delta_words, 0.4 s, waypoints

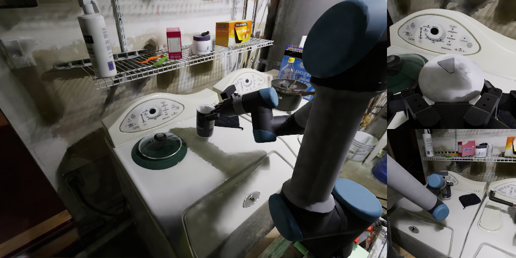R 62 439 732, -75 50 44, 50 0 86, 80. Camera 571, 1 58 81, 100 -1 0

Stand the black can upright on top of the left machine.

R right 6 down 9 near 8 tipaway 0 close 40
